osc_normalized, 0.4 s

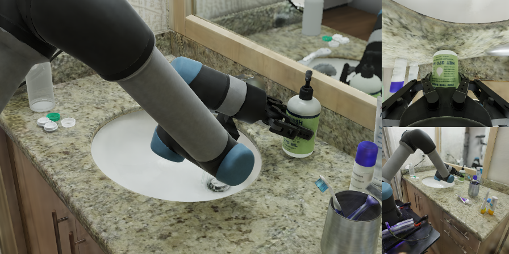R 778 -18 69, 73 -51 -45, 57 82 0, 65. Camera -71 -594 632, 59 64 -49, 73 -68 0

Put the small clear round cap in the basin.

[0.002, -0.001, 0.000, -0.007, -0.008, -0.002, -1.00]
